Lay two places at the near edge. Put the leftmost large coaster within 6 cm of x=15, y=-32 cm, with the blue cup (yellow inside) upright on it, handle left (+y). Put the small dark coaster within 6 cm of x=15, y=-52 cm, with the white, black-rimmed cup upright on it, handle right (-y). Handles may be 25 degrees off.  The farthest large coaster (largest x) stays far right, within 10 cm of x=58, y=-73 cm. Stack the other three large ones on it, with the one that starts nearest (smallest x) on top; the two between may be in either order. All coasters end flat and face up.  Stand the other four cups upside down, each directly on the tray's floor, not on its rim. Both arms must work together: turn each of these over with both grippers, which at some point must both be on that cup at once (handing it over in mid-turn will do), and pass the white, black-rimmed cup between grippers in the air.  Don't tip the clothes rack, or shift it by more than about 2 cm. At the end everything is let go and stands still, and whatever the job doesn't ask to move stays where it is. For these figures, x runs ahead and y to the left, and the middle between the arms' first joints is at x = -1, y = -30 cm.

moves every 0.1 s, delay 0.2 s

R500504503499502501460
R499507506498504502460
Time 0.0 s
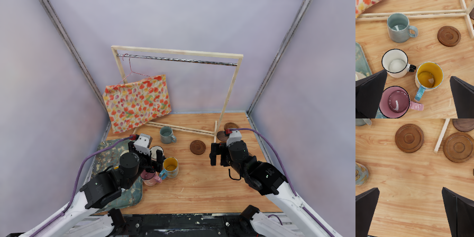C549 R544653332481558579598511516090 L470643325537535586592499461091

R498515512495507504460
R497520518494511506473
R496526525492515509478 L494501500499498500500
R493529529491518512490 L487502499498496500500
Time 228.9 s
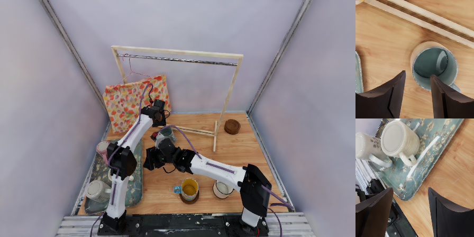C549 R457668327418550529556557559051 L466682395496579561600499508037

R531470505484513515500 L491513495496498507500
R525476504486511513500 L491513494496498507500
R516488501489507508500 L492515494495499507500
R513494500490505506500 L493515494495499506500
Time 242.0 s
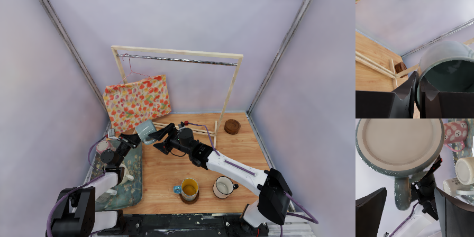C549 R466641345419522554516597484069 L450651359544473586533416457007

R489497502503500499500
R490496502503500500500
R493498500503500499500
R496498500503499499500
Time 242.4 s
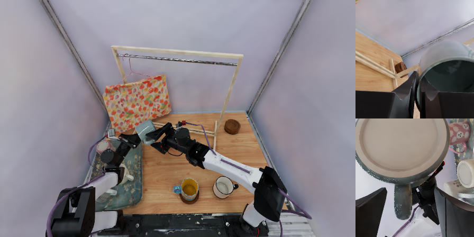C549 R463641345419522555516598485069 L450651359544474586533416457007

R497497500503499499500
R498496500503499500500
R498496500503499500500
R498496499503499499500
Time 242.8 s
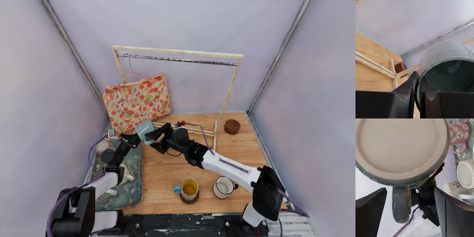C549 R462642345419522555516597485069 L450651359544474586533416457007

R498497499
R498498499
hold
R499502499
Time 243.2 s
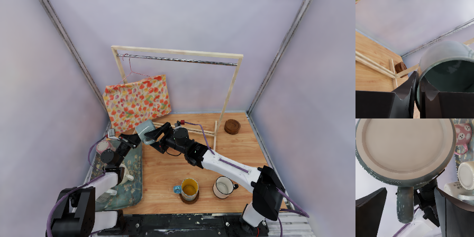C549 R462640346419521555516598487069 L450651359544474586533416457007

hold
hold
hold
hold
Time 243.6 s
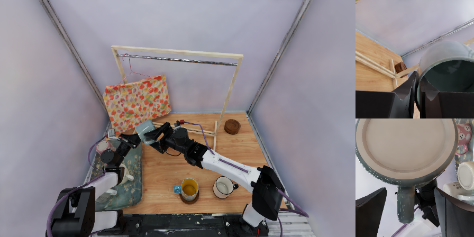C549 R462641345419521555517598488069 L450651359544474586533416457007

R500501500499500500460
R500501500499500500460
R501501500499500500460
R501501500499500500469
R501501500499500500473
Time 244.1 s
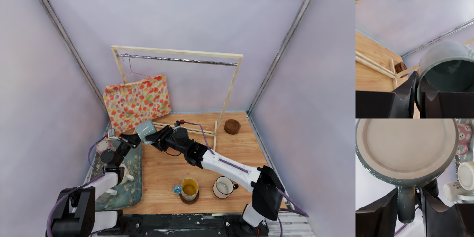C549 R461640345419521555517598488029 L450651359544474586533416457007

R501501501500501500484 L502498499
R501501501500501500484 L502498499
R501501501500501500484 L502498499
L501498499
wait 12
L500499500500500500540
L500499500500500500540
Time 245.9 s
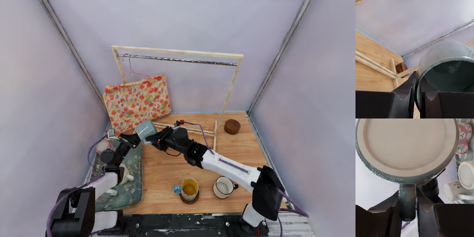C549 R461640345419521554516598488017 L450651359544474586534416457007

L500500501500499501540
R499494499 L500510503498499502513
R499494499 L500511503497499502509
R498492498502498503490 L500512503497499502500
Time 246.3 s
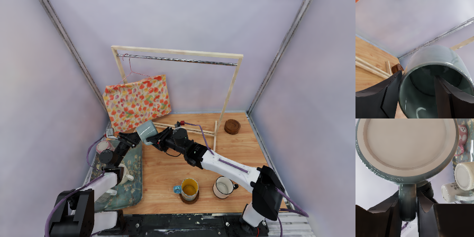C549 R462642346420523556518597486017 L450648358544471585532417455048

R498491498502498503490 L500513504497499502500
R498491498502498503490 L500512503497499502500
R498491499502498503490 L500512503497499502500
R499490499502498503490 L497511501496499502500
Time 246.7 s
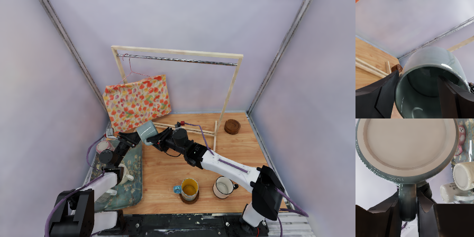C549 R462643346421524556519597485017 L450648358544470585532417454057

R499490499502498503490 L494510500496499501500
R499490499502498503490 L488506496496499501500
R498490499502499503490 L483503491496500501500
R499491499 L474498484496500504500
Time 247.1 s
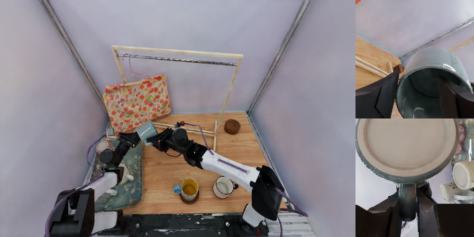C549 R462643345420524555519597485017 L450648358544471585533417455057

R500493500 L471493477495500507500
R500494500 L474492474493501512500
R501496500 L479494474490501516500
R499499500502499499490 L486495477487501520500
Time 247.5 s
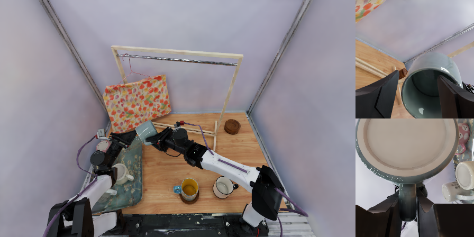C549 R461642345419522555517598487017 L440644355540471587539419456057

R497501501504499498490 L489497479485500522500
R493508502507497495490 L494500480483499524500
R489514503511495492490 L496505481482498524500
R484523506515494488490 L497509482481497525500
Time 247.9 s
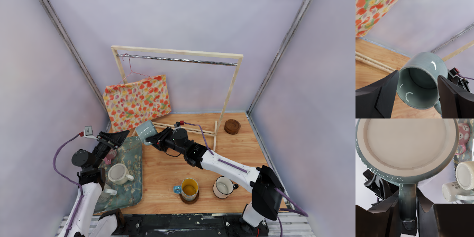C549 R461642345419521555517598488017 L434633348541481589556429458057

R480529506518492485490 L497510481481496525500
R478528507521491484490 L496509480481495525500
R476522505523490484490 L495507479482493525500
R474516504525489485490 L494506479483493526500
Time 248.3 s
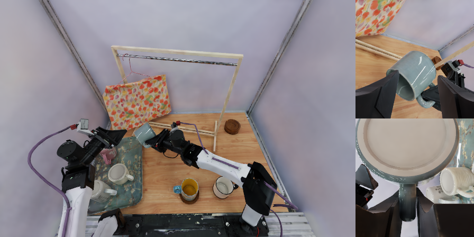C549 R458652347419525553529596499017 L433626344540499591574442466057

R473513503526488485490 L492506479483492526500
R473513503526488485490 L492514485485494519500
R474516503526488485490 L492521489487495511500
R475519503525488484490 L493527494488496505500
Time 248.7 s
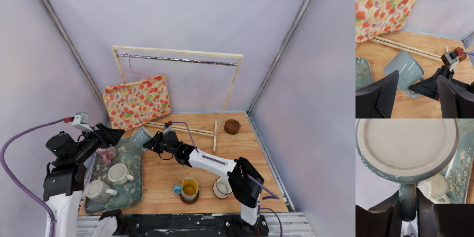C549 R452662349418529550543588520017 L434618338534514593588461474057

R475521504525489484490 L496523497490498502500
R474521504525489484490 L498516498493499500500
R475521504525489484490 L500512497495500499500
R475521505525489484490 L501508497496500499500
